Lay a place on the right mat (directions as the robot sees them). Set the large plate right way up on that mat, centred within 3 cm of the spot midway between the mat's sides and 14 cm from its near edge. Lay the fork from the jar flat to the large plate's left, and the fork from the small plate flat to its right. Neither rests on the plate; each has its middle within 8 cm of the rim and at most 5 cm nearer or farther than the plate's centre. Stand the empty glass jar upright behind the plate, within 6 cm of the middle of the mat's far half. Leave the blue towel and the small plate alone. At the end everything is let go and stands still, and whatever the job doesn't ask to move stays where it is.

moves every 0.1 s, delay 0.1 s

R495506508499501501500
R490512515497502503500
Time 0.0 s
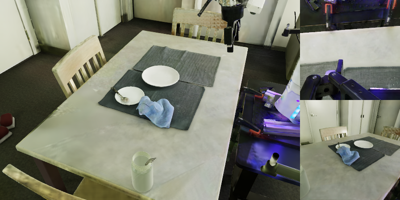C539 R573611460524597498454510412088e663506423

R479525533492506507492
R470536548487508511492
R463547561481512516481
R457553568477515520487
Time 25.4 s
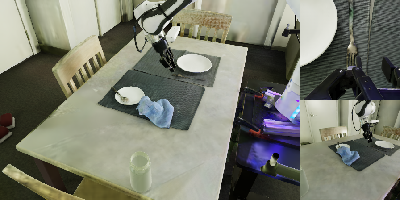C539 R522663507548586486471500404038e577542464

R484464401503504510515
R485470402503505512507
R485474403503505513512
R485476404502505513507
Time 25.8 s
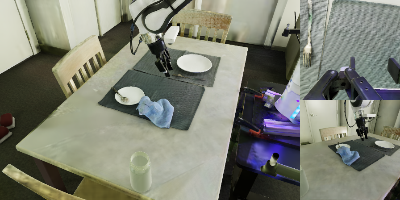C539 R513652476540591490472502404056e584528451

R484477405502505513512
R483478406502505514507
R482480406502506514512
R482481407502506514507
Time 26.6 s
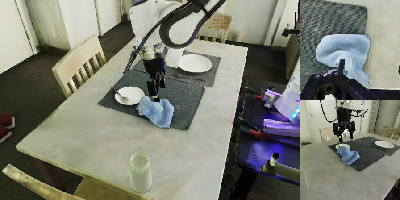C539 R500642419517599496471501404083e593518433

R477488412502504511505
R474488413503504511500
R470490413502504509500
R467493411502504509500
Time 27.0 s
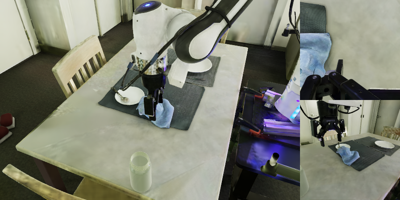C539 R496638392507600499471501404088e593519425

R465498414501504506500
R465501417501504505500
R468504430500504502500
R473506443500504500500
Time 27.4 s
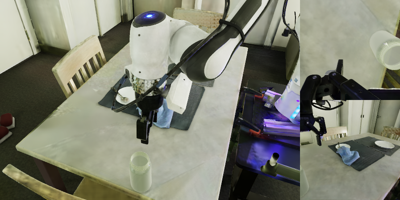C539 R489637367500600500471500404088e588524416

R479505465500504499500
R484503482500504499500
R488501493500504499500
R492498498500504499500
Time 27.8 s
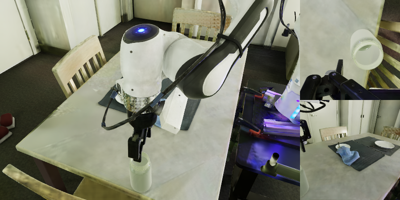C539 R485639358500600500471500404088e584529412

R495497499500504499500
R496497499500504499500
R497498499500503499500
R498500499
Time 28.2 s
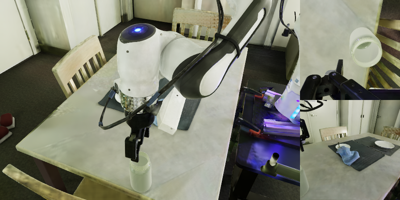C539 R484638358500600500469500405088e583530412

hold
hold
hold
hold
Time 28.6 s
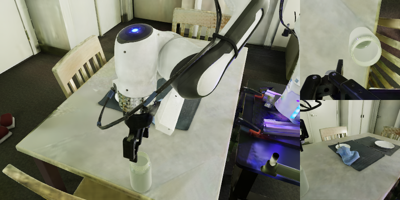C539 R483639358501600500468500405088e582531412

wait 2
R501510501
R500521502
R500530502
R499535501
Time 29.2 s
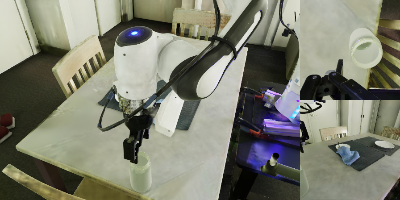C539 R484641358502600501468501405088e582532412

R498533500
R497528500
R497521500
R497516500
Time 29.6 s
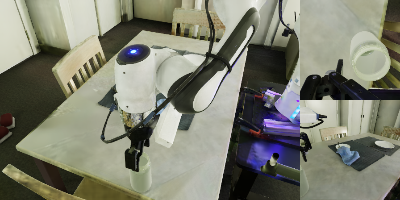C539 R484651358503600501468502405088e579536411

R497510500
R497505501
R497503501
R497502501
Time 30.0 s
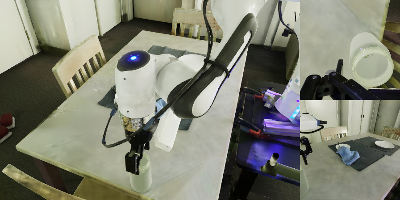C539 R484653358503600501468502405088e578537410

R497502501
R497502501
R499502502500501502460
R500502502500500501460
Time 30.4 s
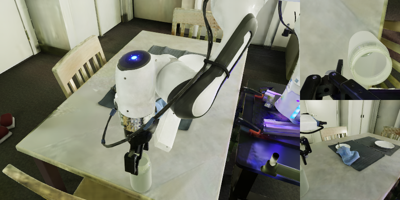C539 R483653358502600500468501405086e578537411

R501500502500500501460
R501499501500500501460
R501498501501500500460
R502498501501500500460
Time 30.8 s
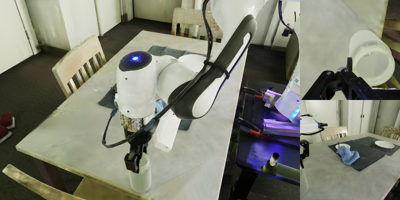C539 R483654358501600500468500405062e578537411

R502498501501500500460
R502498501
R502498501
R501498500
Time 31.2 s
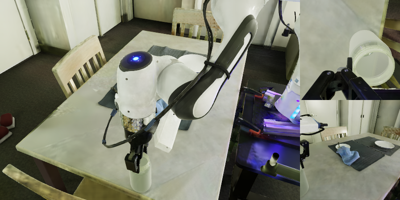C539 R483654358501600500468500405062e578537410

R501498500
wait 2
R500488500
R500478500
R501460508
R504445517
